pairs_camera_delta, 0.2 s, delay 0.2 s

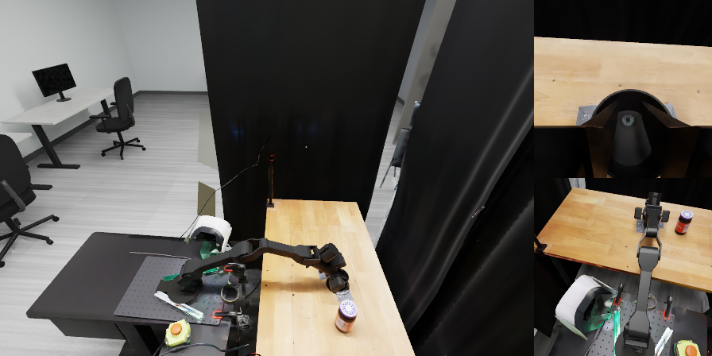R 346 446 1142, 78 50 38, 4 56 -83, 26. Camera 1076, 0 -83 -56

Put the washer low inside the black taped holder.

position x=-47 y=-36 z=-28 rotation rx=-0.1 ry=+0.0 rz=+0.3 grip=+1
